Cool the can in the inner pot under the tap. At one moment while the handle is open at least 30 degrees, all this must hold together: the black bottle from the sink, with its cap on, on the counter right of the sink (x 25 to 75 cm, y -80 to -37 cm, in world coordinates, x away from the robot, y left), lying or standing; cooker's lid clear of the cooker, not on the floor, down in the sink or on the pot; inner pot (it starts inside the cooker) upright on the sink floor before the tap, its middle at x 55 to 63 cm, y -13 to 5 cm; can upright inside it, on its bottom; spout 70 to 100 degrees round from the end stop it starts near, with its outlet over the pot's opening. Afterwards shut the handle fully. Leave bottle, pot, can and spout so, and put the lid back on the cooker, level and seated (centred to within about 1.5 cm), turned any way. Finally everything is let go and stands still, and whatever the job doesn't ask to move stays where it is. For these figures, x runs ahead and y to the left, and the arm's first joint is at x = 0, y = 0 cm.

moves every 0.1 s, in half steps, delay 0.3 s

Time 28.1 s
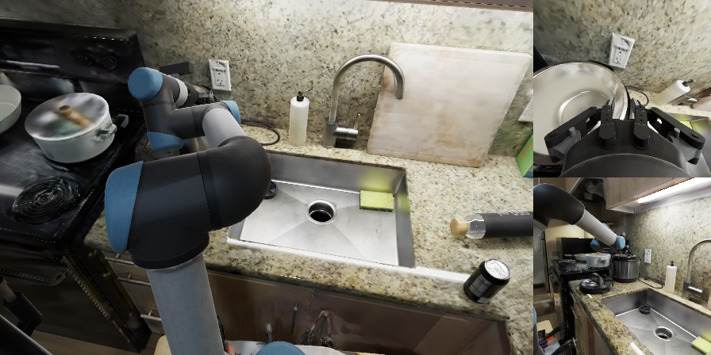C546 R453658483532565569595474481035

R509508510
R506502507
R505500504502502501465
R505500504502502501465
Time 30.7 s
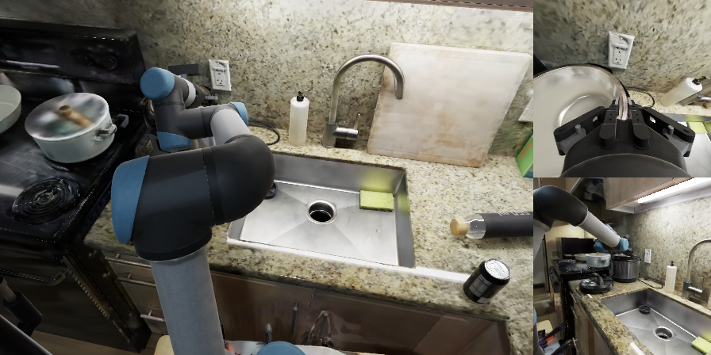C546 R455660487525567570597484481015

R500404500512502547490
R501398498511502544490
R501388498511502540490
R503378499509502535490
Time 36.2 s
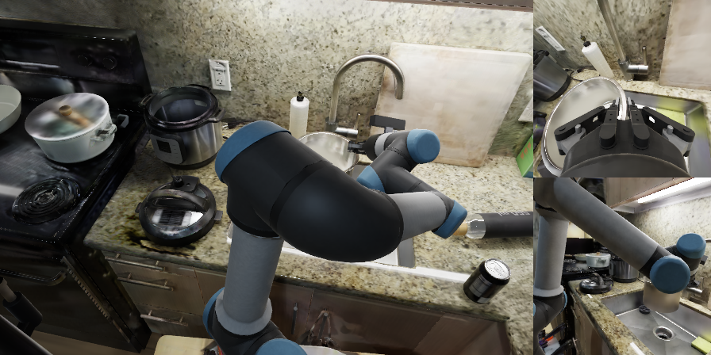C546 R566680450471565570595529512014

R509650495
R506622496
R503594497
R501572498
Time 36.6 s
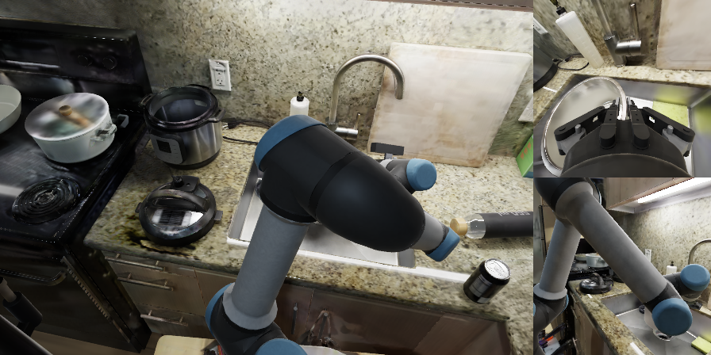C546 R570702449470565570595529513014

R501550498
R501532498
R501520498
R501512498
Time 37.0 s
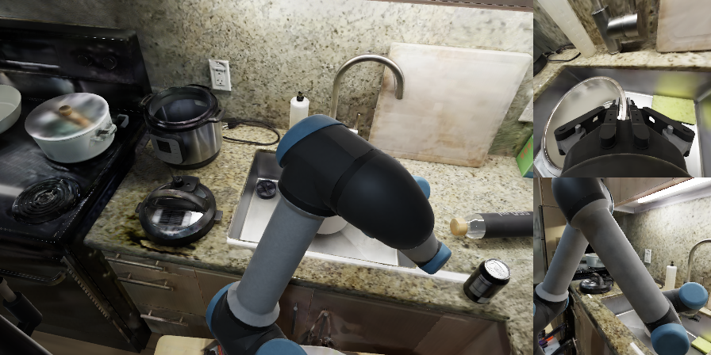C546 R570714449470565570595529514014

R501508498500500500523
R499506497500500500523
R499504497500500500523
R500504500500500500523
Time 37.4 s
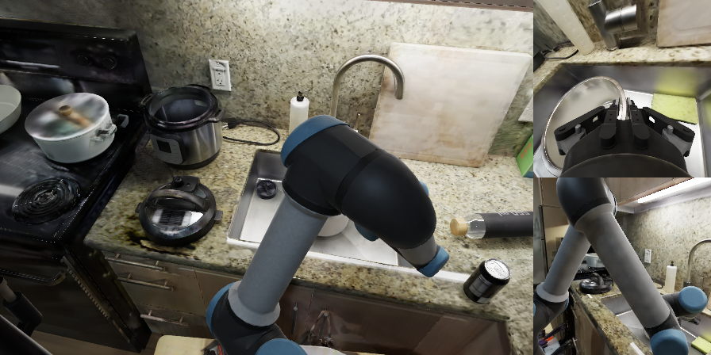C546 R570716449470565570595529514014

R500502500499500502514
hold
hold
hold
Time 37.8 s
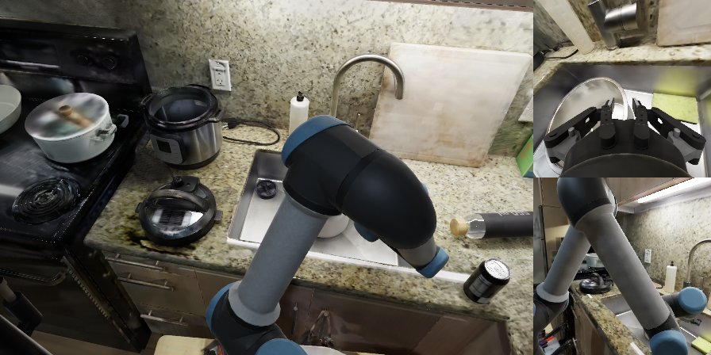C546 R570717449470565570595529514037

hold
hold
hold
hold
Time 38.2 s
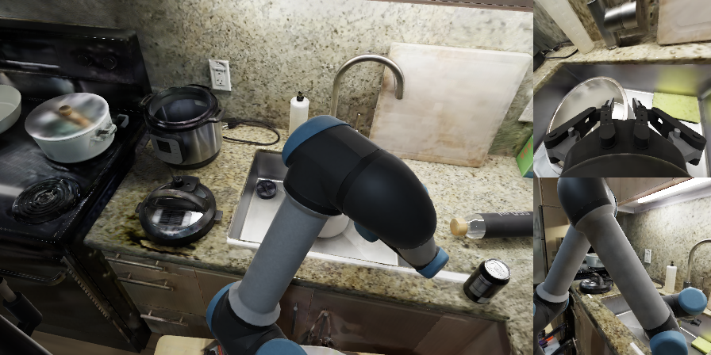C546 R570717448470565570594530513037

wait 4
R504478491
R508454482
R514426469499500497540
R516404459497502497540
R530382437486508487540
R542366416476514481540
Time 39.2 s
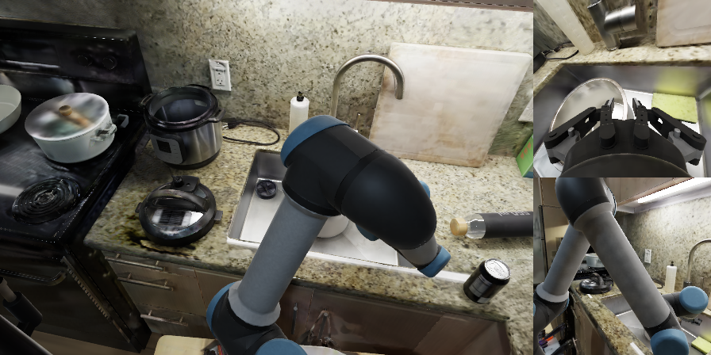C546 R571715448470565569595530513037

R556356393462518472533
R566350376454522466518
R577354361447522466507
R586360350443522466507
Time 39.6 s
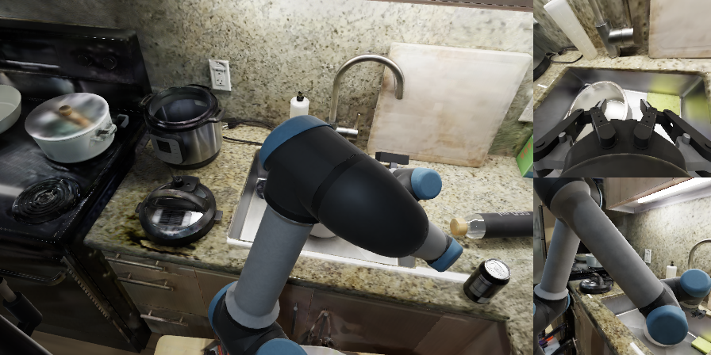C546 R574702441474570567596526510072

R594376338440520471500
R601388330438518477500
R607406322437516483500
R611422317437514490500
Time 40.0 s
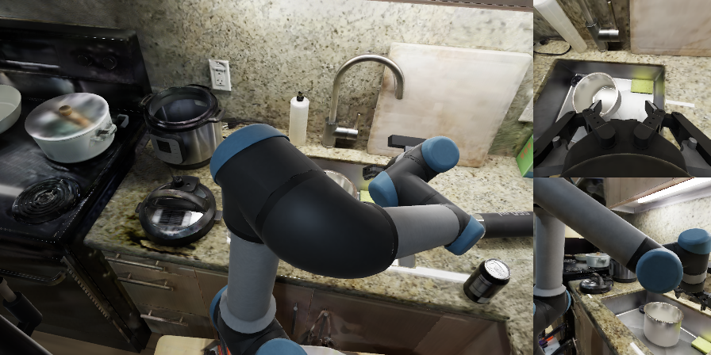C546 R584685426490585552599513497085

R615438315436510496500
R618452312438508501500
R621462311438508506500
R621468311440508508500
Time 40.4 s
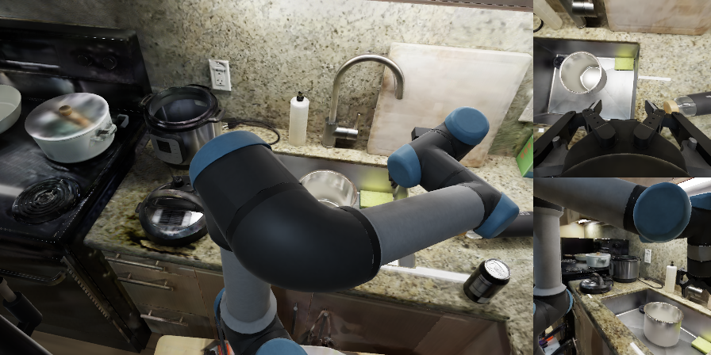C546 R597674405500596529599503487085

R621476311439508510500
R623482312439506510500
R615512324446506509500
R608540336453504508500
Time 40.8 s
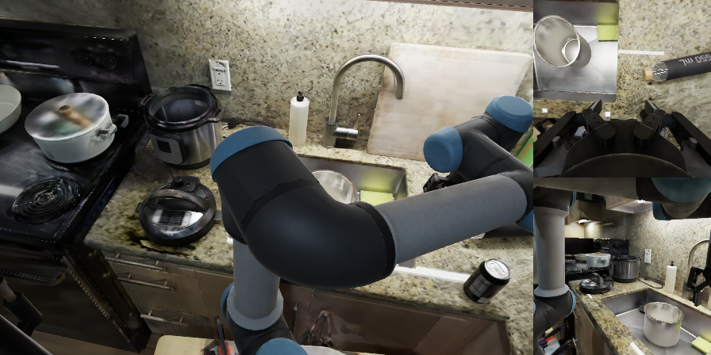C546 R609669386500600506599501484085

R583562371466504507500
R563574401478502506500
R539560436488502503500
R521544463495500502500
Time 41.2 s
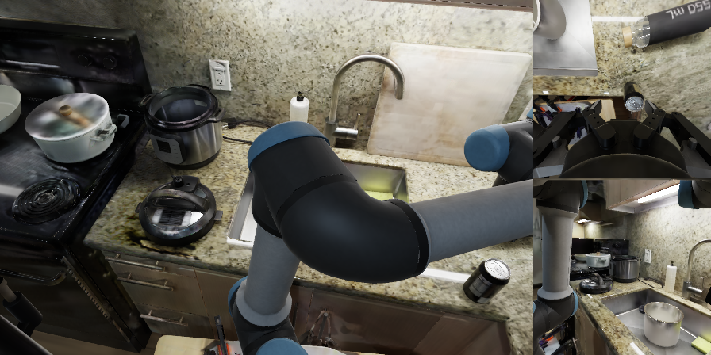C546 R625669362496598480598500481085

R511528481
R504518491
R501512494
R499508497
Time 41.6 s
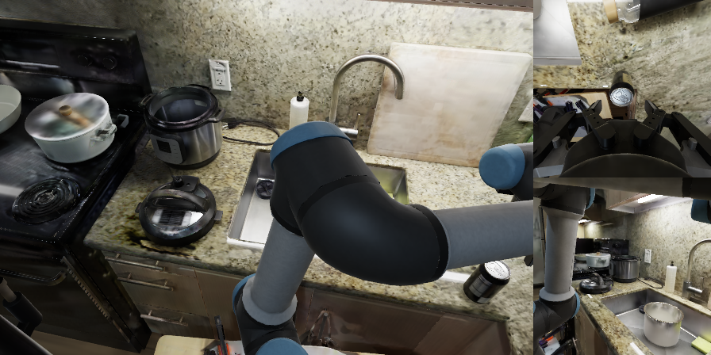C546 R631676353495596473598500480085

R499506497
R498504499
hold
hold
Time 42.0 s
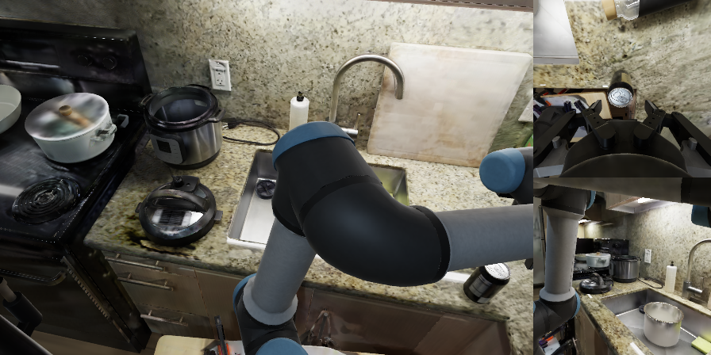C546 R632677352495596473598500480085

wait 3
R495512502510500498500
R490526502519500495500
R488546501521500496500
R490562502519500495500
R493564501512500497500
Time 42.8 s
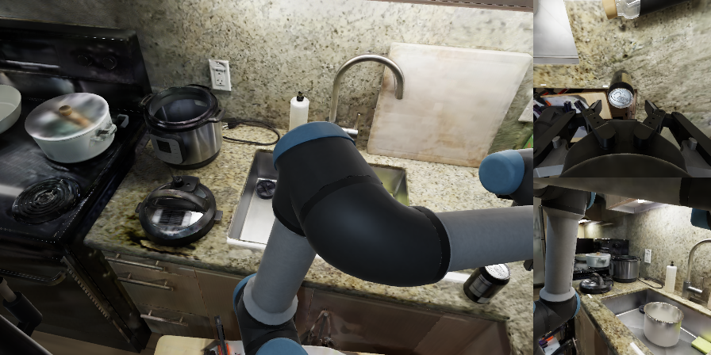C546 R632678352494596473598500480085

R496562500508500497500
R497544501
R500528500
R500516500
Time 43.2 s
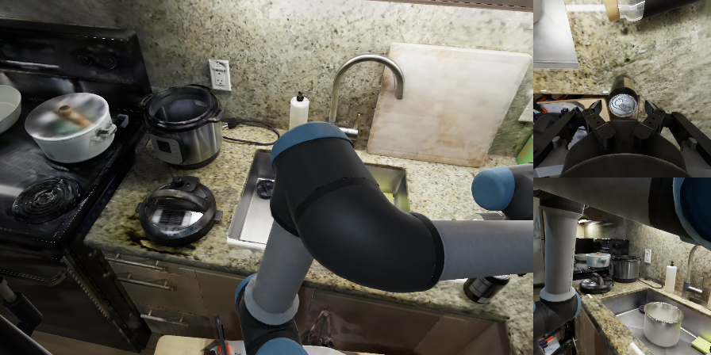C546 R630684352495598481598501480085

R500508500
R500504500500500500460
R500502500500500500460
R500500500500500500460
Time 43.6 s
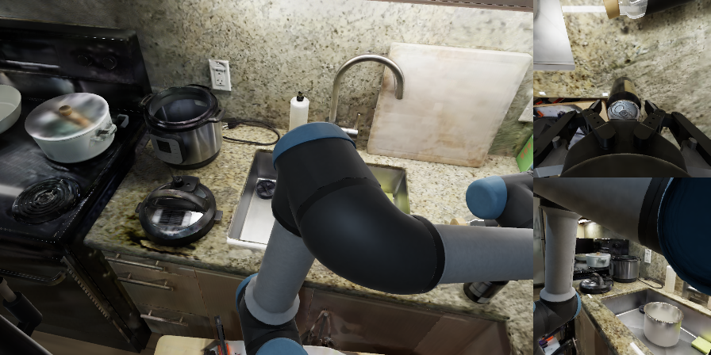C546 R630689352496598483598500480085

R500500500500500500460
R500500500500500500460
R500500500500500500460
R500500500500500500460
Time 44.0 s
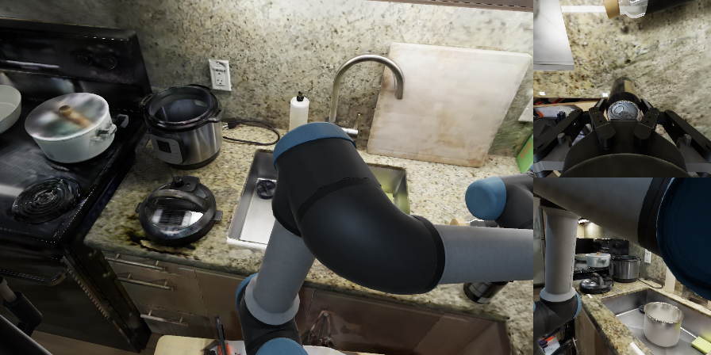C546 R630690352497598483598500480066

R500500500500500500460
R497472503
R495444507
R467418536
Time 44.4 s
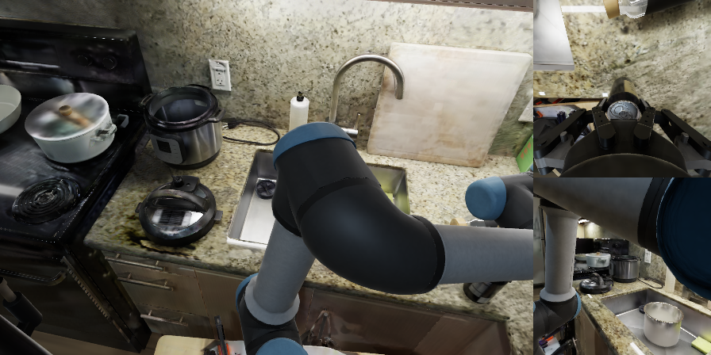C546 R630690352497598483598500480062

R443398564
R411416603
R385438631
R368460650
R357476660
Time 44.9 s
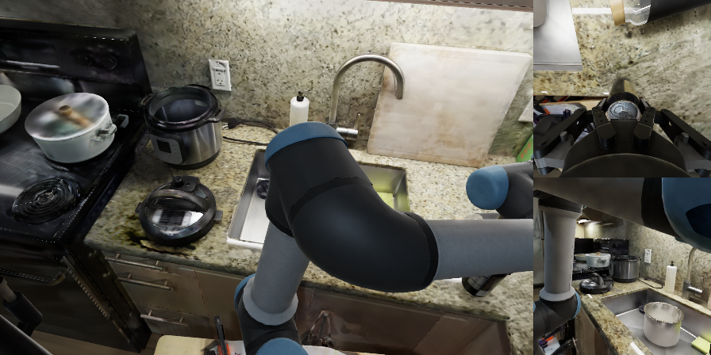C546 R627683355496598483598501480062

R353484665
R348490665
R348492667
R348494667
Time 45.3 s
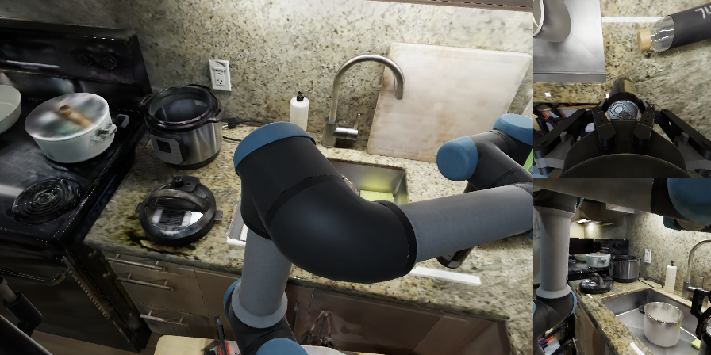C546 R612678372496598483598501480062

R348496667
R348498667
R348504667
R348510667
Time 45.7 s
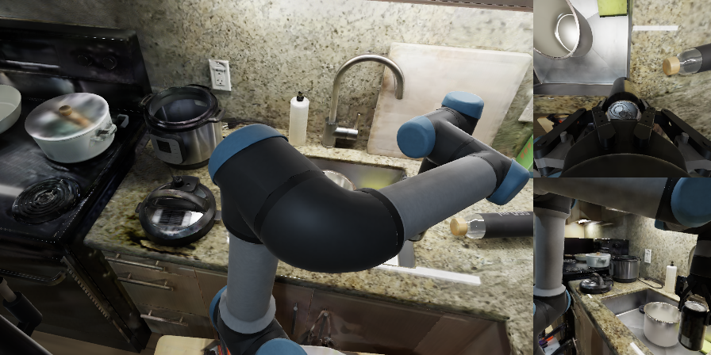C546 R597678389496598483598500480062

R349518667
R349526667
R354534661
R360540654
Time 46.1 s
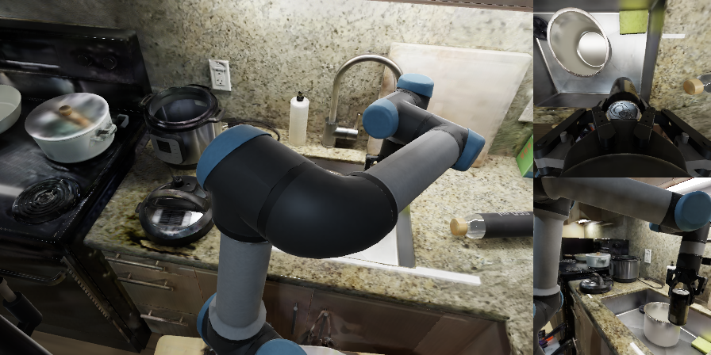C546 R577679411496598482598500480062

R380538633
R398532612
R430522579
R456510550
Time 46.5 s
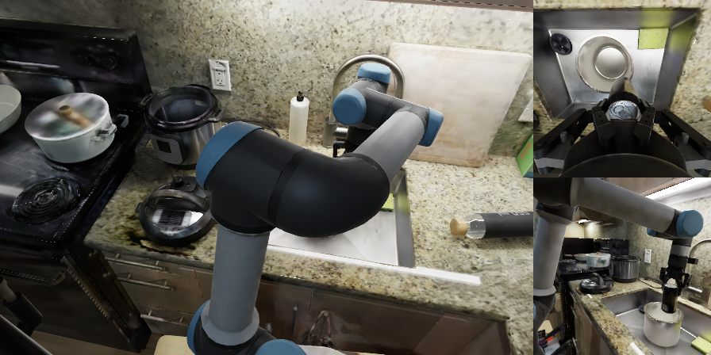C546 R559683430496598482598500480062

R475502531
R488498517
R493496510
R497494507
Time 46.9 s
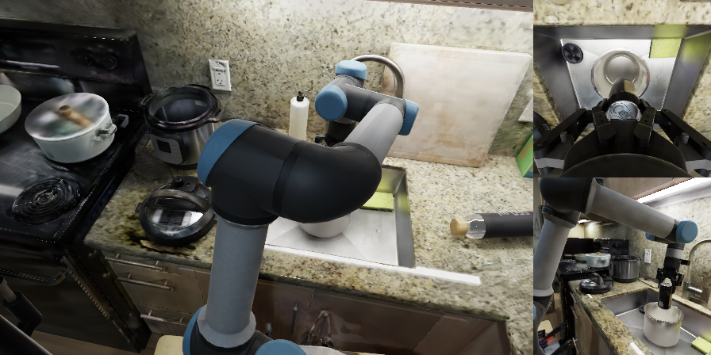C546 R550687440496598482598500480062

R498494505
R498494504
R499496502
hold
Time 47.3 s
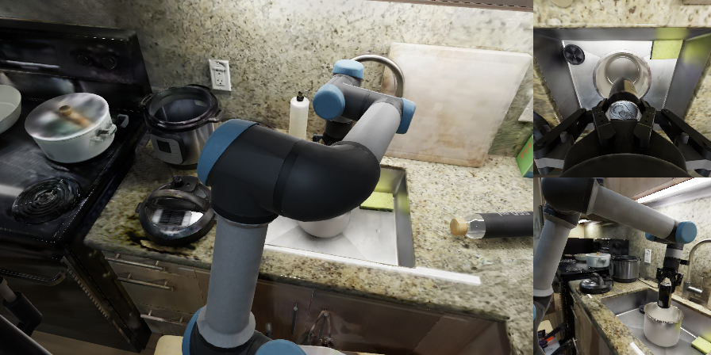C546 R549687441496598482598500480062

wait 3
R500528500
R498554499
R498592499
R498624499
R497646497
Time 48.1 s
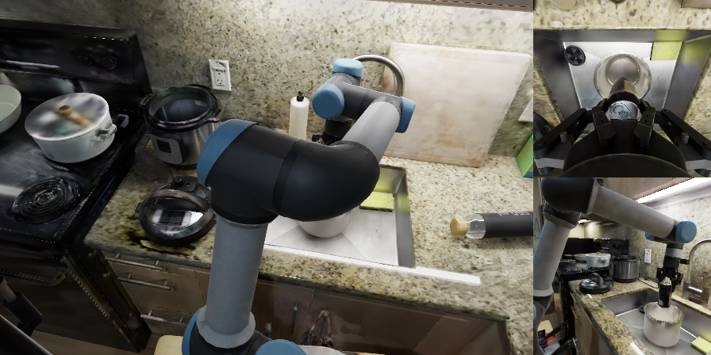C546 R549687442497598483598500480062

R497660497
R497662497
R496662494
R496638494
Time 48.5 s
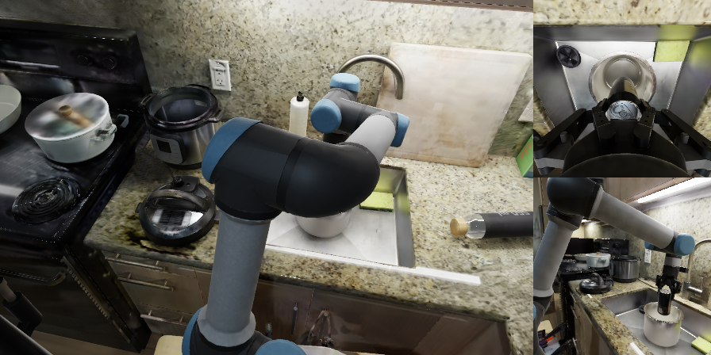C546 R549700443497599483598500480062

R496616494
R496588494
R496570494
R496548494
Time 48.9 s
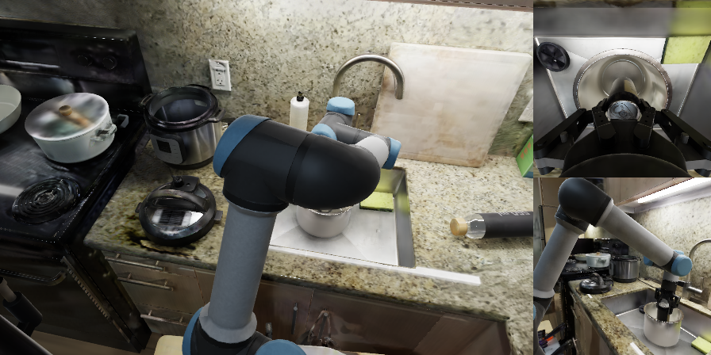C546 R549717443497599483598500480062

R496532494
R498522495
R497514497
R497510497497500501515
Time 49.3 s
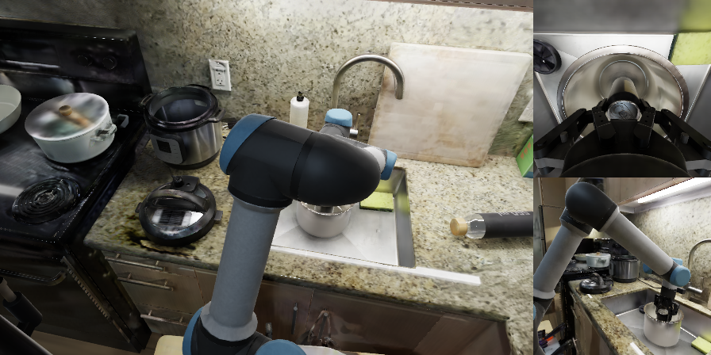C546 R549726443497599483598500480062

R497506497499500502515
R499502497499500502515
R499498497500500500515
R500498500500500500511
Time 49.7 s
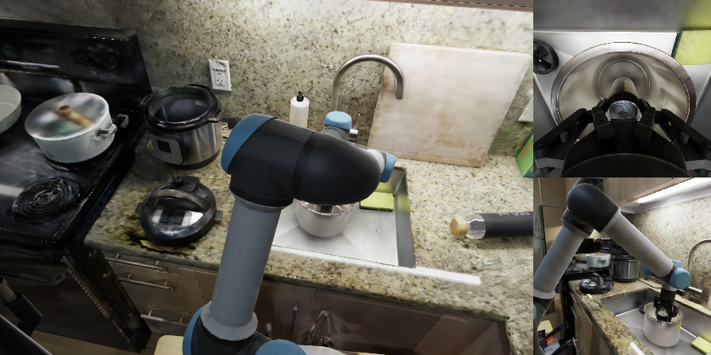C546 R549728442497598483598500480062

hold
hold
hold
hold
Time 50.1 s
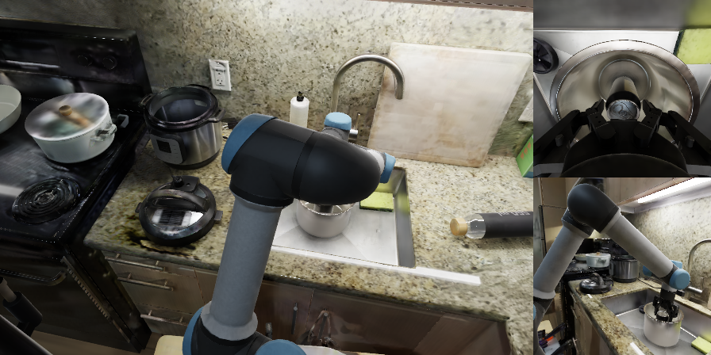C546 R548728442496598483598500480077

R502496501
R502496501
R502496501
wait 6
R500474500
R500450500
R500404500
R500366500
R504332502503500499500
R506310501504500500500
R524300506519500497462
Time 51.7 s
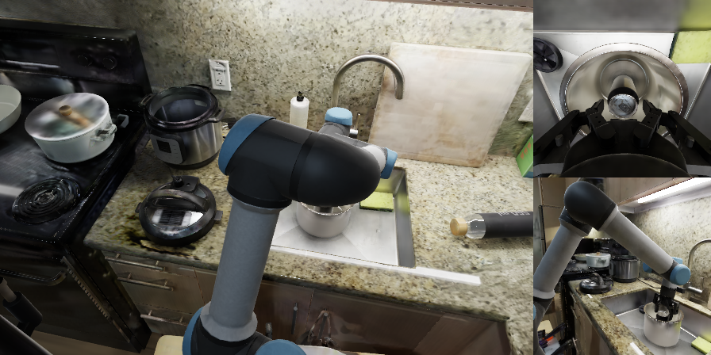C546 R548722442497598483598500480077

R541298511530500496462
R568306519552498490462
R593314526569498487463
R614326533586496483477
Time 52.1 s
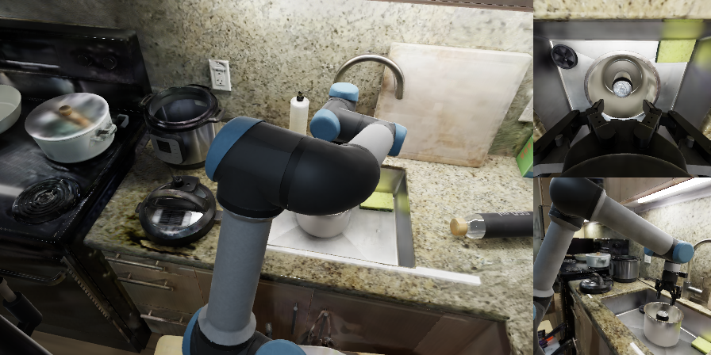C546 R550701443497599486598500480077

R629336535598496482491
R638342539602494482500
R643346542607494480500
R645352553605494481500
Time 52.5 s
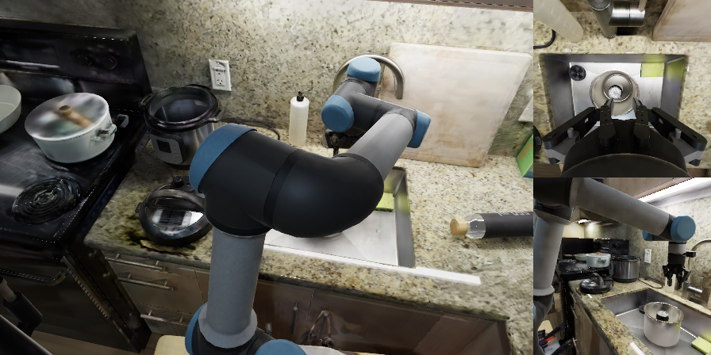C546 R558680445501600507598501481039

R646358565603496480500
R642372580593496482500
R636386593586496483500
R615414592569498487500
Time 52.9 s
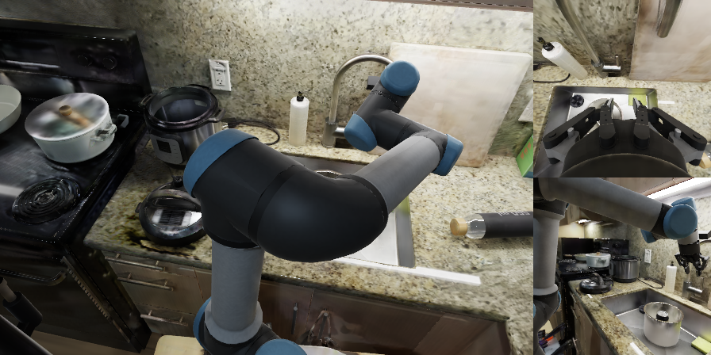C546 R577659452508584554599501483039

R597436587557498490500
R566462564537498495500
R543480541523500497500
R523494523512500499500
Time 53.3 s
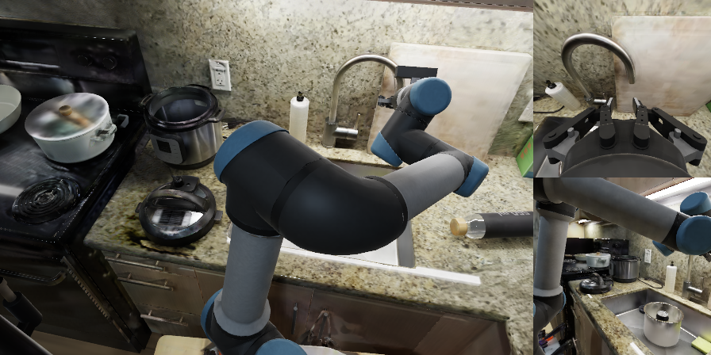C546 R593644463513558580599500484039

R512502512
R507506505
R505506502
R504506502
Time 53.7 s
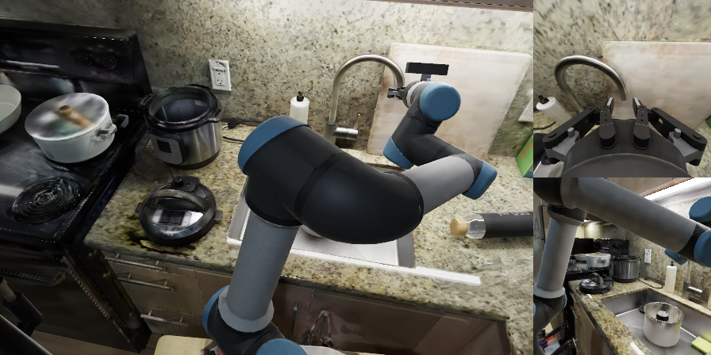C546 R599640469513548587599500485039

R502504501
hold
hold
hold
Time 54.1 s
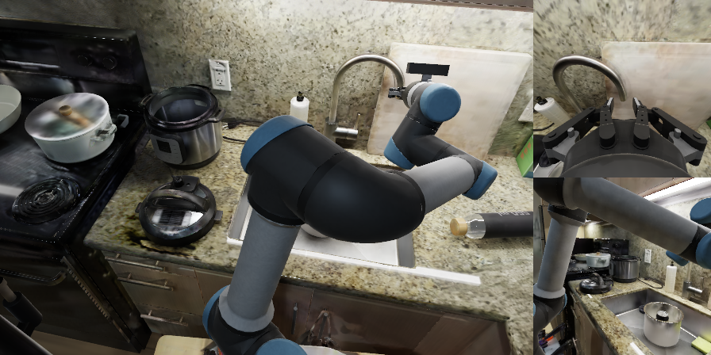C546 R600640469514547587599500485039

hold
R502510516
R503520534
R504530556
R504540574
R503538573
R503536567
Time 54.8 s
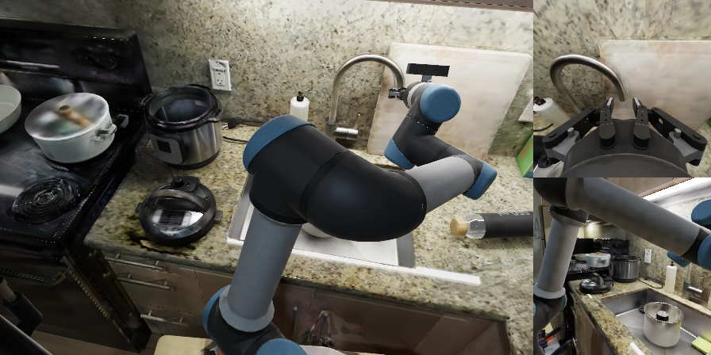C546 R601642471514547587599500485039

R502530555
R501524547
R500516535500502500491
R498510523500502500491
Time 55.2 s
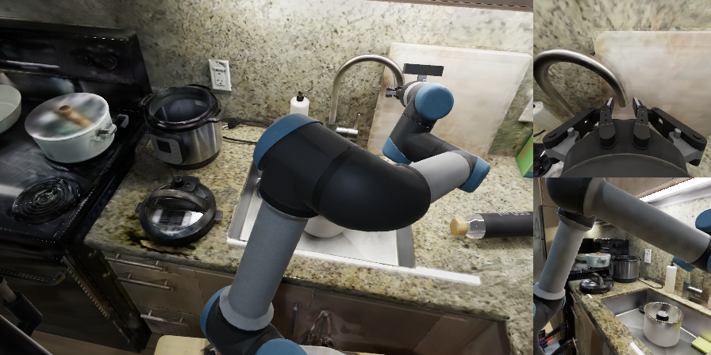C546 R601646478514547587599500484039

R496506514500500500491
R496502509
R496502505
R496500505
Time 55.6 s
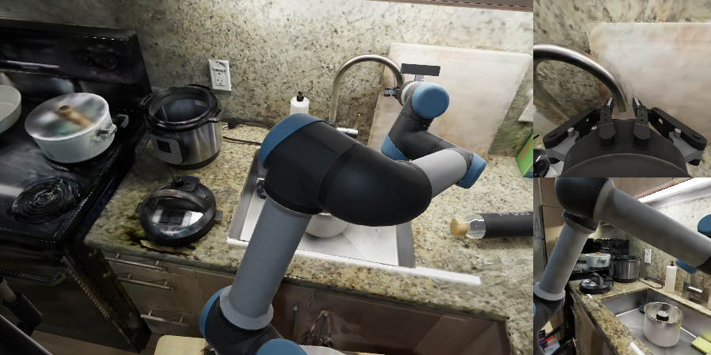C546 R602648483514547587599500484038

R495500502
R495500502
hold
hold
hold
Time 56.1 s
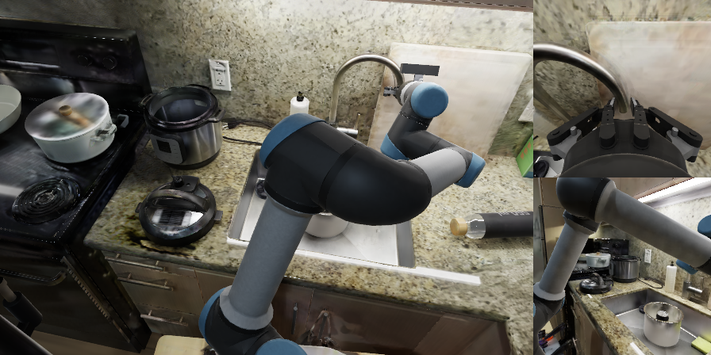C546 R602649484514547587599500484030

hold
hold
R501500498500502500470
R501500498500502500470
R501500498500502500470
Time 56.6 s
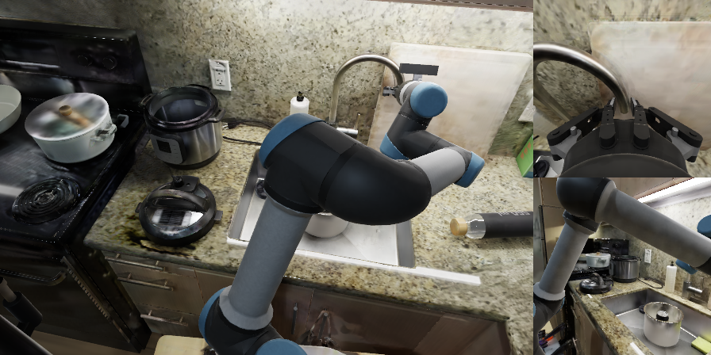C546 R601649484514547587599500484030

hold
R500500500500500500475
R500500500500500500475
R500500500500500500475
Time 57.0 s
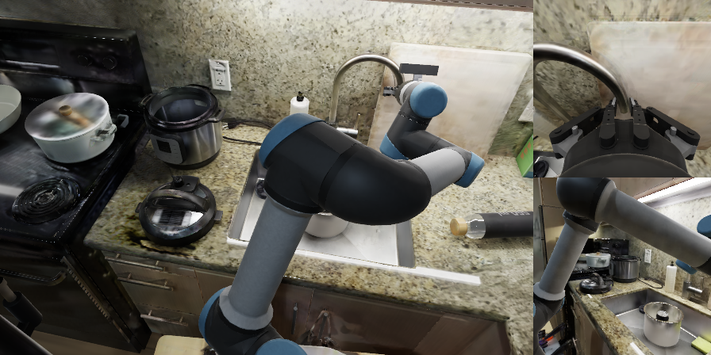C546 R602649484514547587599500484025

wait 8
R492500479500512500490
R482500457500526500490
R462500422500548500490
R446500395500566500490
R423500378500580500490
R404500370502588501490
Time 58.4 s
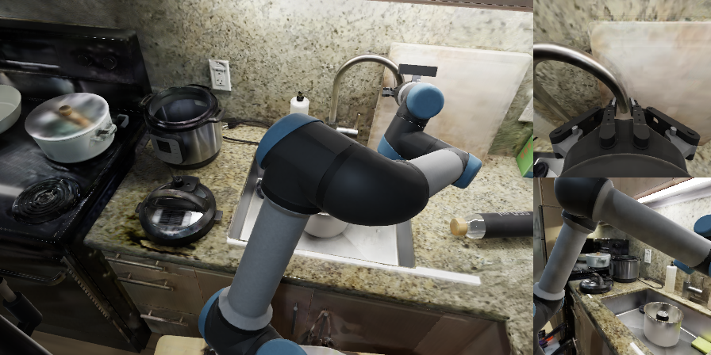C546 R601649482518547586598500479025

R385500375502592501490
R368500383502594501490
R353500398502594501490
R341500410502594501490
